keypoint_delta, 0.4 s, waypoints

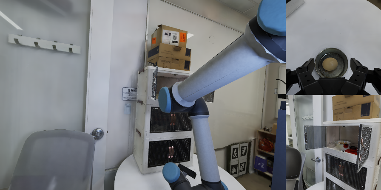R 291 546 620, 52 72 46, 66 -1 -75, 74. Camera 628, 0 3 100, 100 -6 0

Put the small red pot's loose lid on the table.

R501374560440490523471515546
